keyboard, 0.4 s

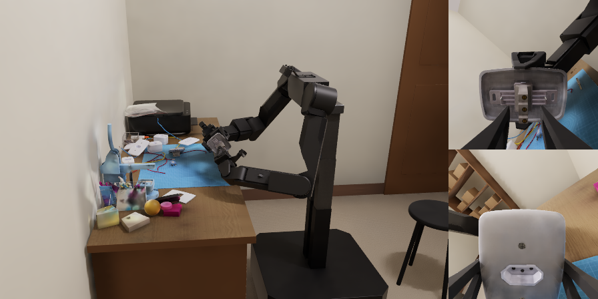R -25 631 1798, 29 9 -95, -76 63 -17, 84. L -12 647 1764, -22 -38 90, 52 73 44, 35. Camera 803, 0 34 94, 100 0 0

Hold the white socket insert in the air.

R> x14
